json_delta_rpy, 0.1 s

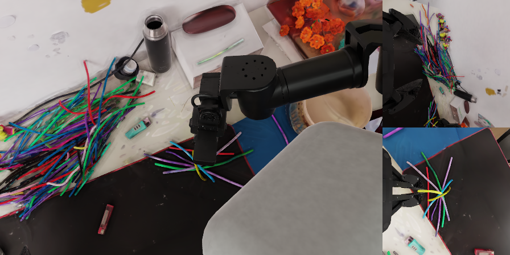R 300 -39 48, -18 12 -98, 55 83 0, 6. L 266 444 216, 74 -31 -60, -37 -93 1, 92. Camera 160 70 905, 23 -11 -97, -44 -90 0

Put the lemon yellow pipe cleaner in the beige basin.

{"right": {"grip": 0.01}}
